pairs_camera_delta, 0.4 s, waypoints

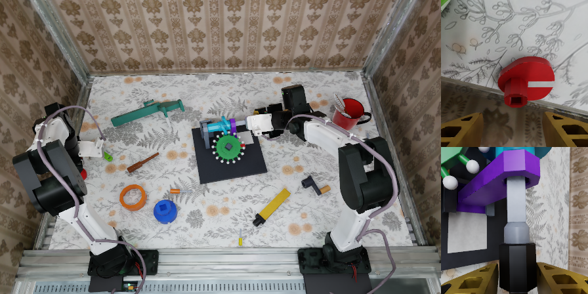R 121 -87 1023, -58 -7 81, -15 -97 -19, 27. L -483 54 1019, -26 49 83, 29 86 -41, 44. Camera 965, -2 -50 -87

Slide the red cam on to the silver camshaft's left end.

R: position x=-19 y=+4 z=-6 rotation rx=-0.4 ry=-1.8 rz=-0.6 grip=-2 | L: position x=+0 y=+0 z=+0 grip=+1
